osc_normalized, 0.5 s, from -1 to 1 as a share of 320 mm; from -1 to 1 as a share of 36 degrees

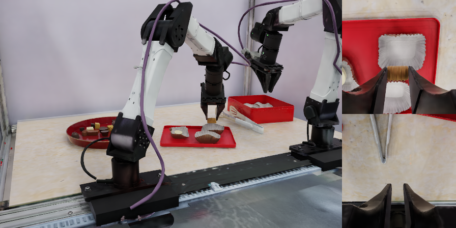R 262 -306 161, 26 0 -97, 0 -100 0, 17. L 291 -93 74, 47 -26 -84, -48 -88 0, 30. Camera -646 478 367, 89 -39 -26, -40 -92 0

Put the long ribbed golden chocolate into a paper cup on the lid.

[0.000, 0.000, 0.000, 0.000, 0.000, 0.000, 0.61, 0.000, 0.003, 0.001, -0.003, 0.004, -0.003, 0.61]
